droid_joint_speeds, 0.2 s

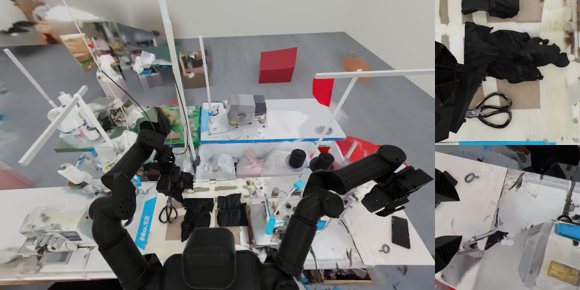R joints 45 -156 85 -46 42 -89 -90, 229 -669 366, 6 -16 -99, 95 30 1, 42. L joints 27 164 19 -75 34 -78 -55, 401 176 285, -9 -4 -100, 6 100 -4, 12. Camera -52 -39 1123, 66 0 -75, -4 -100 -3

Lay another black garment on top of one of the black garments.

[0.00, 0.00, 0.00, 0.00, 0.00, 0.00, 0.00, 0.55, 0.00, -0.04, 0.33, -0.91, 0.14, 0.79, -0.05, 1.00]
